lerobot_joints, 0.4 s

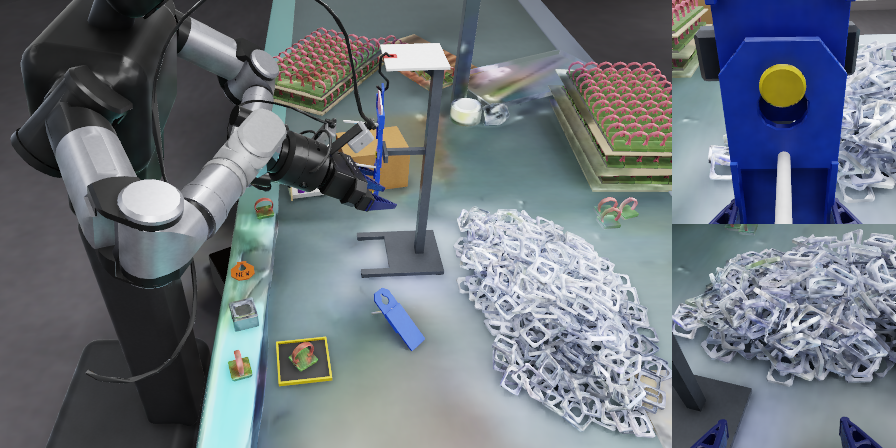R joints -54 -72 50 -132 -24 60 -20, 493 -146 307, 84 25 -49, 29 -96 1, 55. L joints -57 29 -82 -107 -30 93 -9, 481 25 227, 99 -2 -16, -2 -100 -1, 44. Camera 384 -1032 962, 1 78 -63, 100 -2 -1
{"right_j1.pos": -54.4, "right_j2.pos": -71.9, "right_j3.pos": 50.2, "right_j4.pos": -132.5, "right_j5.pos": -24.2, "right_j6.pos": 60.4, "right_j7.pos": -20.1, "right_grip.pos": 53, "left_j1.pos": -56.6, "left_j2.pos": 28.9, "left_j3.pos": -82.2, "left_j4.pos": -107.3, "left_j5.pos": -30.5, "left_j6.pos": 92.5, "left_j7.pos": -8.8, "left_grip.pos": 42}

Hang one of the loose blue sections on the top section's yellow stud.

{"right_j1.pos": -54.4, "right_j2.pos": -71.9, "right_j3.pos": 50.2, "right_j4.pos": -132.5, "right_j5.pos": -24.2, "right_j6.pos": 60.4, "right_j7.pos": -20.1, "right_grip.pos": 53, "left_j1.pos": -56.6, "left_j2.pos": 29.1, "left_j3.pos": -82.2, "left_j4.pos": -107.4, "left_j5.pos": -30.2, "left_j6.pos": 92.5, "left_j7.pos": -8.7, "left_grip.pos": 53}
